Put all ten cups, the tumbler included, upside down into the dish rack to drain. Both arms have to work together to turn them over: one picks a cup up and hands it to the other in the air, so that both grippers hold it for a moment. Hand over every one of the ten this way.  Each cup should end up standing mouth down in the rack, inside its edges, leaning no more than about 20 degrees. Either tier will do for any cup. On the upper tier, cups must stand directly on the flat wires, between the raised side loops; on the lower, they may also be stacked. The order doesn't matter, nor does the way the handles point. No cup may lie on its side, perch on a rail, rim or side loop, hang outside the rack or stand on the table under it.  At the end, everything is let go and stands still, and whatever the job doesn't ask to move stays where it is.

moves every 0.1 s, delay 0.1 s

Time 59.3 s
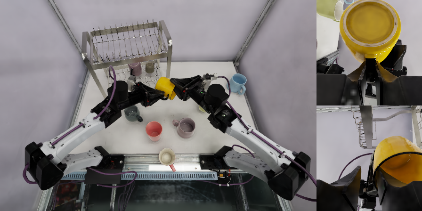C561 R509628350438500579497600498028 L499638341581522555510404524012

L499493499503499499490
L499493499503499499490
L499493500503499499490
R503502498 L499493500503499499490
R505502497 L499494500503499499490
R518502489 L499494500503499499490
R530503481 L499494500
R542511480499501494508 L494500502506498502490
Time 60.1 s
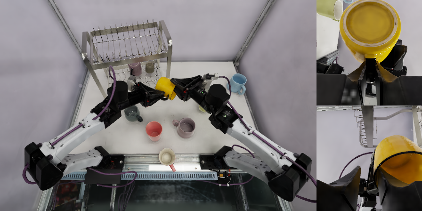C561 R511626348437499578496600498029 L499637340581521554510403523012

R547521483498503489508 L488506504509495506490
R544542504495505474506 L475518505518491515490
R537567522490506459500 L464526504525488522490
R532585537485504447500 L453530505532485529490
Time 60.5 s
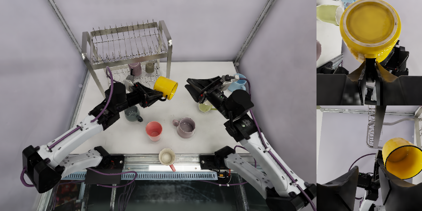C561 R526622344442496581502600506037 L496639340578520559515402513012

R532591543483502441500 L447531508536482533490
R535592541482497438500 L445533512536481538490
R539589537482493438500 L444535513535480541490
R543584533481488439500 L443535514532479544490
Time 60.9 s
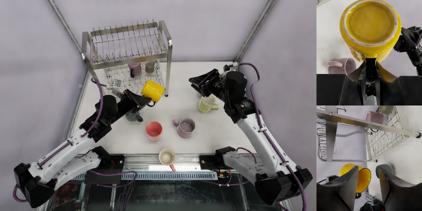C561 R534641360453533582550587493037 L482647339563518576543411485012

R547582532480484440500 L443536513530478546490
R551582531477480441500 L442535512526478548490
R553582529474477443500 L442535511524478550490
R554578524471473448500 L443532511520478549490
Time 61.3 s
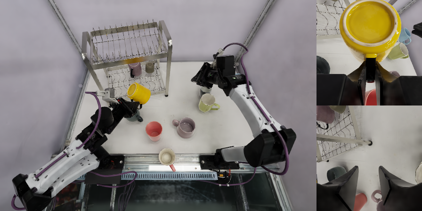C561 R544659376468564569587550494037 L465657341540515590579444475012

R554574519469471452500 L443530510518477548490
R547560507472475462500 L455519509514481538490
R540548495475479470500 L465509508512485529490
R529531481481486480500 L478500506508490517490
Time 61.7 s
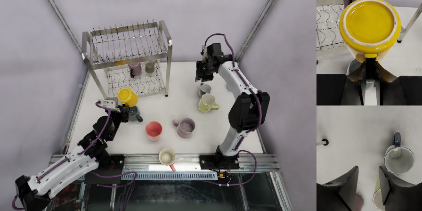C561 R555679390485587547599511512037 L450668343516513598599491486012

R522517478486492486500 L488496505506493508490
R517512478489496491500 L495496503504496503490
R515511481490498493500 L498497502502498500490
R513510483491499494500
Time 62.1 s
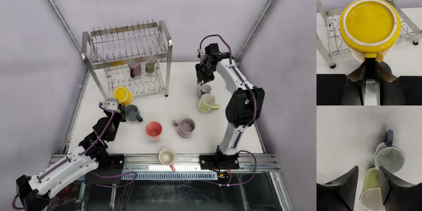C561 R557680389488590542598505519037 L446667343510510599600498490012

R513510484491500494500 L500502501
R512510485492501495500 L500502501
R508508488493501497500 L500502501
R504507492495501498500 L501502501
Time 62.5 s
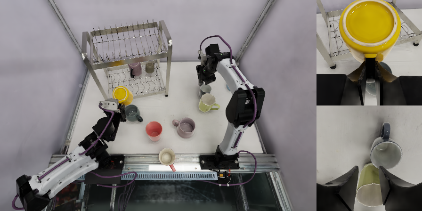C561 R560681387491592538598501519037 L446666343510509599600498491012

R501505495497500499500
R499503499
hold
R498500501
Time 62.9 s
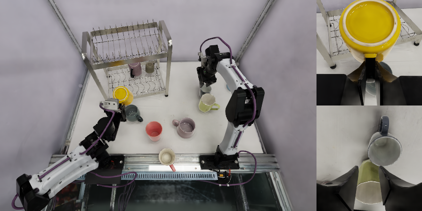C561 R561683385493594534598500519037 L446667344509509599600499491012

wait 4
R499505501 L499501505500498500490
R499511502 L498502510500497500490
R499524504 L496505524500493500490
R498536505 L494507535501489500490
R498540507 L492505544502486499490
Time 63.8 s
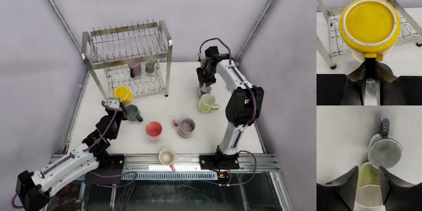C561 R561686385493594535598500519037 L446669347505511599600500495012

R498540510 L494500546504487498490
R498528510 L496487535507490496490
R498519508 L496475538510489494490
R498512507 L497467544513487493490
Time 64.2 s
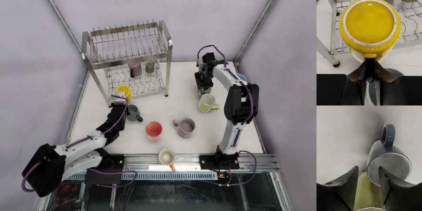C561 R561696387493594534598500519037 L444680358492519598600507507012

R499509503 L496470539511488494490
R499509501 L493479540509487495490
R499509498 L491483540507486496490
R499508498 L492483536507488496490
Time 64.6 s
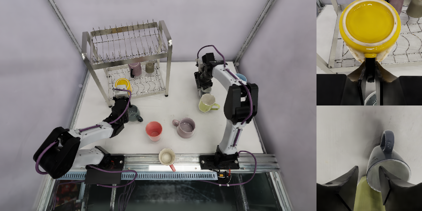C561 R561697389493593536598500519037 L443679368483515597598505517012

R500508497 L491486539505488496490
R500508497 L489489540504487495490
R500507497 L490488535504489496490
R499505498 L490493538502488496490
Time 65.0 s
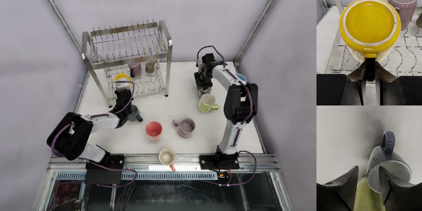C561 R561698388493593535598500519037 L441680379472514595596503528012

R499502499 L489497537500488496490
L490495533500489496490
L487500536498488497490
L485505535496487498490
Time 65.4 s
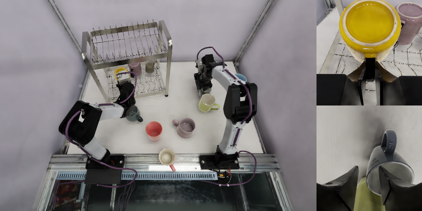C561 R561699388493594535598500519037 L440680391463515592593499537012

L487505529496489499490
L486508532494488499490
L484509531493487498490
L486504527495489499490
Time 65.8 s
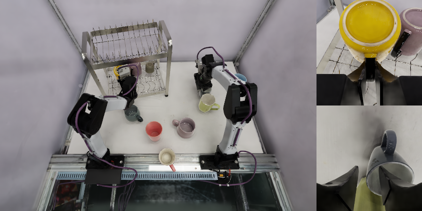C561 R561699388493594535598500519037 L438683400456518588589499545012

L485505525495489499490
L484507520494489500490
L486505517495491500490
L487503515494492500490
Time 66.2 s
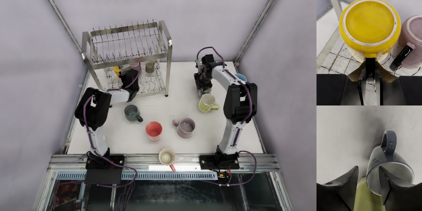C561 R561699388493594535598500519037 L437685409450521584586498552012

L486503510494492500490
L486505510489493496490
L486508508486494493490
L486508502486496494490
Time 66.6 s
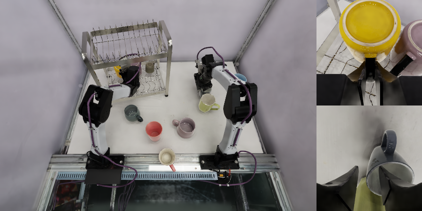C561 R561699388493594535598500519037 L435686414447527580583497556012

L489512499486498495490
L492516496486499496490
L495515497486500496490
L495512499488499495490
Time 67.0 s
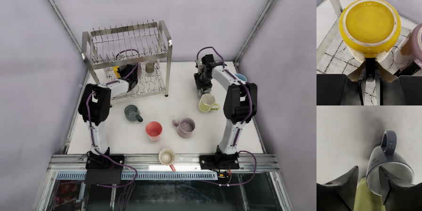C561 R561699388493594535598500519037 L434689414447536577582498557012

L493509499491499497490
L492507498493498498490
L492505497494498499490
L492505497494498500490
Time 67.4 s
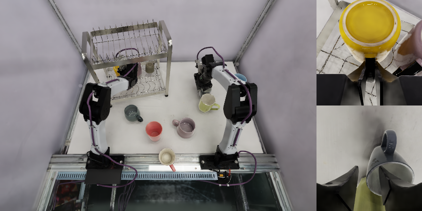C561 R561699388493594535598500519037 L434691414449541575582498557012

L492505497494499500490
L493506497494499500490
L493506497494499500490
L493506497494499500490
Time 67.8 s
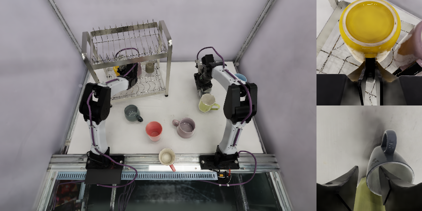C561 R561699388493594535598500519037 L434691415449542575582498557012

L493506496495499501490
L494506495495499501490
L496506495496500501490
L498506495496500501490
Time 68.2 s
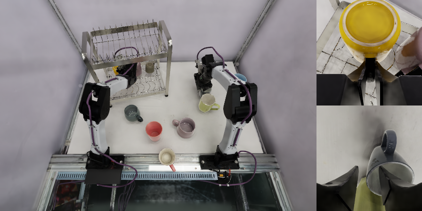C561 R561699388493594535598500519037 L433691415448543574581498558012

L498506495497500501490
L498506495497500501490
L498505495497500501490
L498505495497500501490
L498505495497500501490
L498505495497500501490
L498505496497500501490
L498505496497500501490
L499505496497500501490
L499505496497500501490
L499505496
L499504497
L499504497
L499503497
L499504497
R500499500500500500463 L499504497498500501524
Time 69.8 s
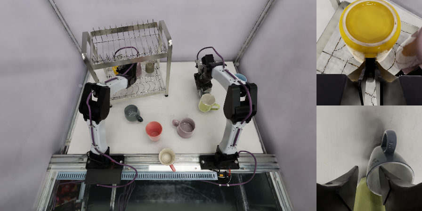C561 R561699388493594535598500519037 L433691415448544574581498558012

R500499500500500500463 L499504497498500501524
R500499500500500500476 L499502499499500501521
R500500500500500500493 L503494507505500499500
R500500501500500500493 L505491510508501498500
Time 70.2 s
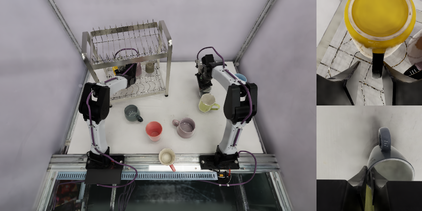C561 R561699388493594535598500519007 L431695411447549569581506558035

R500500501500500500493 L506490511508501498500
L506490511508501498500
R500493501 L507486510508500498500
R500487501 L507484508507500498500
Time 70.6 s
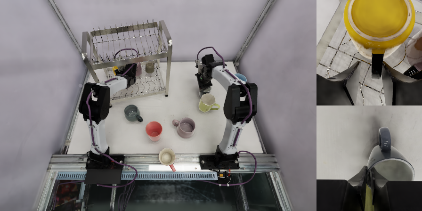C561 R561699388493594535598500519007 L431694412447547570581503559035

R498468500501501501493 L511480499509500501500
R497449500 L514475491513500504500
R492426501507504504493 L520472474517503507500
R489412498510506506493 L525464461522506509500
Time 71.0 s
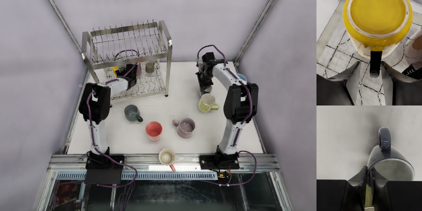C561 R561693387494594532598501518007 L432696410447545572581504558035

R483404488512509509493 L523454450524512506500
R478400482513511512493 L519447446524516503500
R470403477516514517493 L515447442522520500500
R466409474517516521493 L516449440520522498500
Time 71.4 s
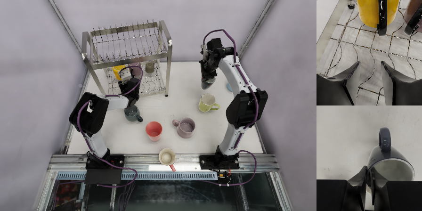C561 R556664385489588546599507509007 L438691387456530584589505545035

R460416470518518528493 L521456439518526497500
R455419469520520534493 L524463437515528497500
R449427469520520542493 L529461444514527490500
R445435470521520548493 L533458452513525483500
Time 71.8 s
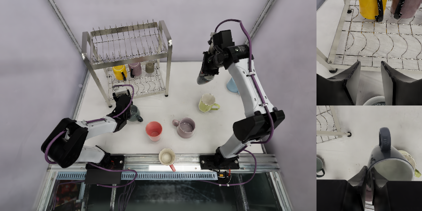C561 R546645374480578559596528497007 L441683368474520595596499526035

R441442475520517554493 L542450465510522470540
R439444480519515558493 L546453472504521461540
R439444484517511562493 L549457476497521454540
R439441486516508564493 L553452479494522450518
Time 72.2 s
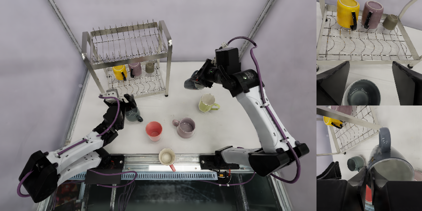C561 R532636359462558572574566487007 L450666357498509600595469505076

R442440486514505565493 L556446478492523446512
R445436484513502565493 L557444475490524445500
R458437490512501555493 L557443474486524445500
R471437496511501546493 L556440473484525445500
